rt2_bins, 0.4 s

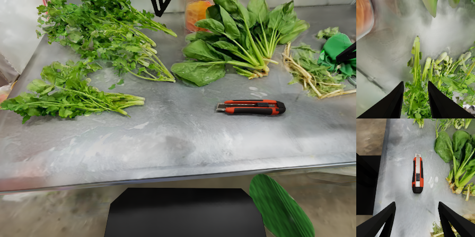R 426 -270 131, 0 75 -67, 100 0 0, 62. L 695 74 97, 5 23 -97, -96 27 1, 35. Base. Camera 220 24 318, 50 1 -86, 1 -100 0

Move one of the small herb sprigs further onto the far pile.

0 128 128 128 128 128 128 97 124 125 149 121 132 128 163 128 128 128
